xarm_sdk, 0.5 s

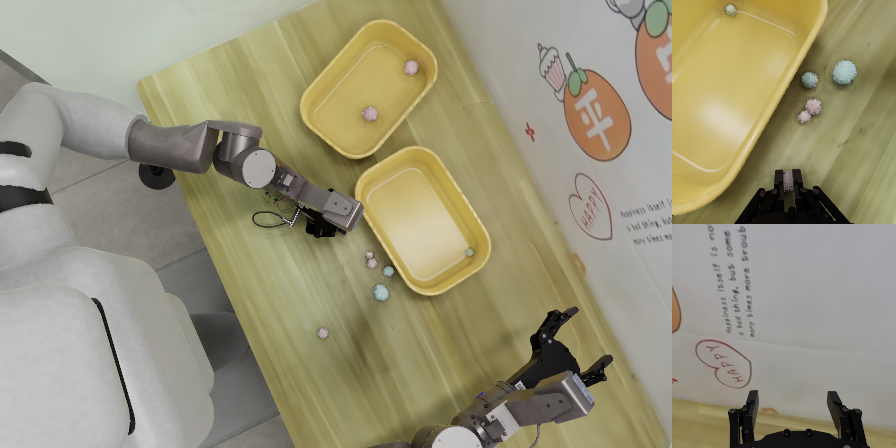R 575 -228 260, 95 15 -27, 16 -99 -1, 70. L 355 78 14, 38 -52 -77, -81 -59 0, 9. Camera 282 -42 1097, 6 12 -99, 91 -42 0
right.set_servo_cartesian([575.1, -227.6, 260.0, -178.5, -74.5, 7.7])
right.set_gripper_position(850)
left.set_servo_cartesian([354.6, 78.2, 14.3, -179.9, -40.0, -53.8])
left.set_gripper_position(103)

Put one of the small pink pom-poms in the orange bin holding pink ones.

left.set_servo_cartesian([351.0, 105.3, 46.9, -175.9, -42.0, -52.4])
left.set_gripper_position(0)
